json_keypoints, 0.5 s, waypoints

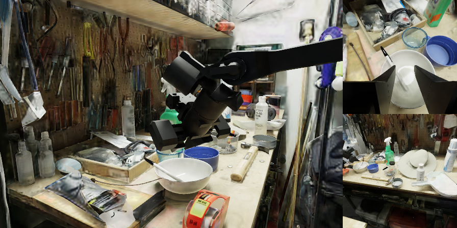R 552 -7 108, 58 -35 -74, -53 -85 0, 33. Camera 323 474 290, 45 -87 -19, -89 -46 -1
{"arm": {"points": [482.5, 35.3, 196.9, 565.6, 15.8, 108.4, 537.6, -29.5, 108.1]}}

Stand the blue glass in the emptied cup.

{"arm": {"points": [527.3, 3.9, 188.1, 613.1, -19.4, 104.3, 600.2, -62.2, 115.7]}}
